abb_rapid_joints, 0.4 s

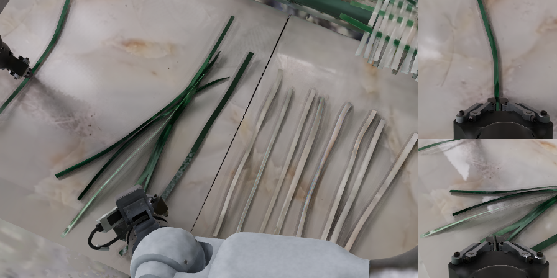R joints -6 76 -82 106 91 -21 50, 281 167 12, 33 44 -83, 80 -60 0, 5. L joints -34 -24 111 -86 -107 32 -9, 432 451 12, 18 -2 -98, -13 -99 0, 7. Camera 173 -28 956, 27 11 -96, 37 -93 0
T_ROB_R: MoveAbsJ [-6.3,75.7,-81.8,105.8,90.8,-21.2,49.6], vmax, fine, tool0;
T_ROB_R: g_MoveTo 4.7;
T_ROB_L: MoveAbsJ [-33.8,-24.1,111.3,-85.9,-107.1,32.3,-8.5], vmax, fine, tool0;
T_ROB_L: g_MoveTo 6.7;

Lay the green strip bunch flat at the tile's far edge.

T_ROB_R: g_MoveTo 4.8;
T_ROB_L: MoveAbsJ [-33.9,-24.2,111.4,-86.0,-107.0,32.3,-8.9], vmax, fine, tool0;
T_ROB_L: g_MoveTo 21.7;
